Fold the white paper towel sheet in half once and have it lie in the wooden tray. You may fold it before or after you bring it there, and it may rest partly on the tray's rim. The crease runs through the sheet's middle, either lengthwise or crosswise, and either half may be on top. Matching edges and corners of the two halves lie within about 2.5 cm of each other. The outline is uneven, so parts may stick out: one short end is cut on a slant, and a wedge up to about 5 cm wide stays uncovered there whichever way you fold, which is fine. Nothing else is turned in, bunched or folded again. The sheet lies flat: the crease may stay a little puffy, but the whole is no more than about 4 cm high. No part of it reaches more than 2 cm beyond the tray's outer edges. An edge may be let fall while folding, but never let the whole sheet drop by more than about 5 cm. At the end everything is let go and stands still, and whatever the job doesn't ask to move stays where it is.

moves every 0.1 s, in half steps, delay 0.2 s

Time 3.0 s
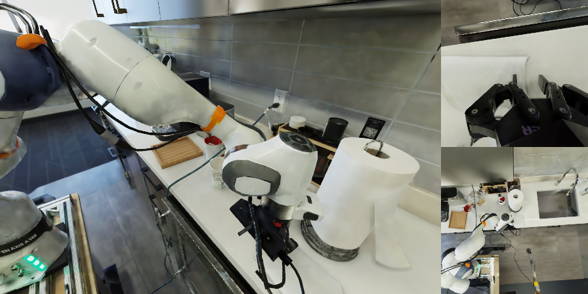C533 R534629321499600498445501584045e425515333

R512494504
R510496503
R507498500
hold
hold
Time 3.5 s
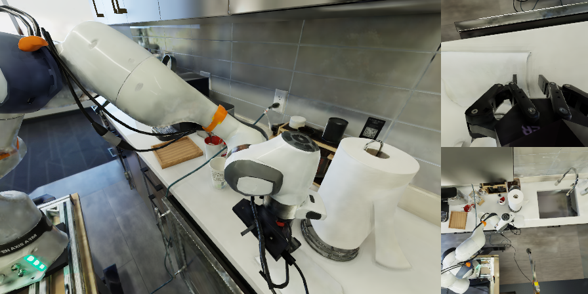C533 R536629321501600500445500583045e425516333

hold
hold
hold
hold
hold
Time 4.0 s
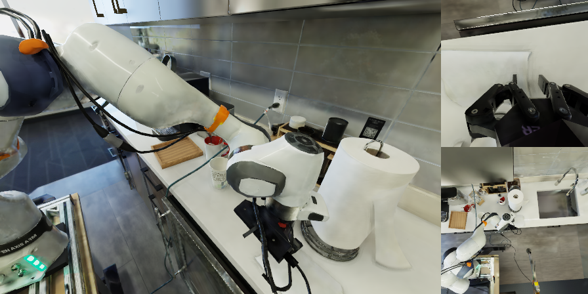C533 R536629322500600501444499583045e426516333

hold
R502502504
R504504508
R504506511
R507510513
R509512514
R509510514
R509510514
R511510516497500500500
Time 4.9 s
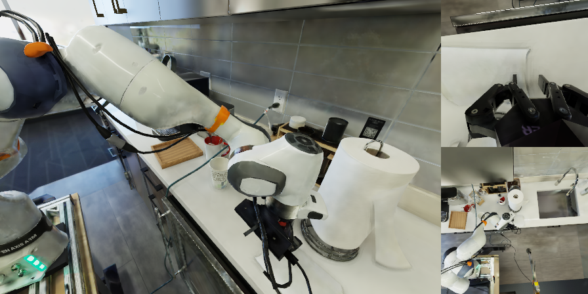C533 R536630323499600501444499583045e427517333

R509510514
R509512512
R505516506
R503514502
R504514501
